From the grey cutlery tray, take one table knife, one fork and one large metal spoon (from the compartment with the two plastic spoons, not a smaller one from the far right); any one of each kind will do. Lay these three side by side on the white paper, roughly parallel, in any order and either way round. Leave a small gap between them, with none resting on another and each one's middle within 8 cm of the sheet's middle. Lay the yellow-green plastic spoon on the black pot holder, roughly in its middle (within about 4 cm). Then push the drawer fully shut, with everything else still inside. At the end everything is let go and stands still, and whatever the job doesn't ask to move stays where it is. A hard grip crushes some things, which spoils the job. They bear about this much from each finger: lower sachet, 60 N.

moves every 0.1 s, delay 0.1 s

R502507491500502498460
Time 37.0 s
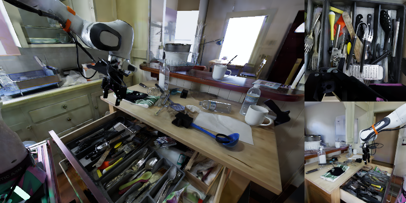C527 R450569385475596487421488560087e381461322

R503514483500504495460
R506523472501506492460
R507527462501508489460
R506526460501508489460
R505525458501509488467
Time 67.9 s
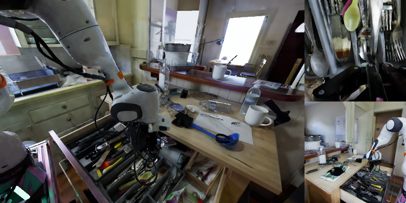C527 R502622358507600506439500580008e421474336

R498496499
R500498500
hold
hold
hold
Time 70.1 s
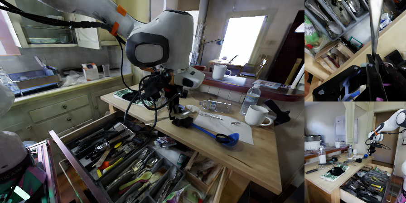C527 R523568357508598520487481597008e405466327

R561503519508516503493
R561505520509516503493
R562506520509516503493
R563507520509516503493
R564508520509516503493
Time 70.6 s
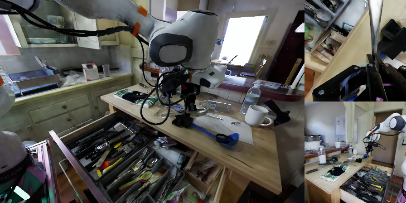C527 R540567361511596525508474596008e418472331

R564509521510516503493
R550509517508511502493
R551509517508511502493
R552508517509512502493
R558507519510514502493
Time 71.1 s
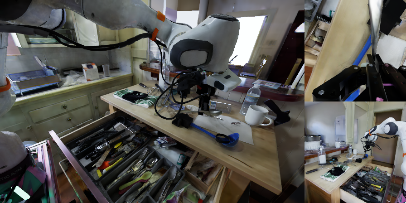C527 R556568366513595529525469592008e430480334

R547508516508510502493
R549512517508510502493
R551514518509512502493
R557515520510514502493
R546514516509510501493
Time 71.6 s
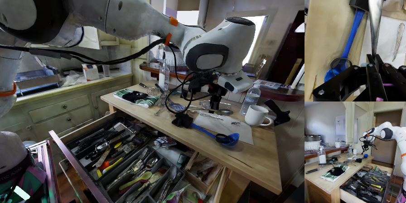C527 R569568370516593532540464584008e440491336

R546520517509509501493
R547525518509510501493
R543523517509509501493
R539533517508507501493
R535542517508505501493
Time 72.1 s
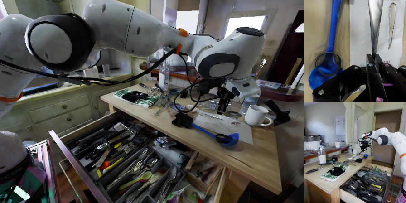C527 R582573374519592533551461577008e450505338

R528538514507503500493
R523540513507502500493
R518538511507501499493
R515535510507500499493
R512528509507500499493
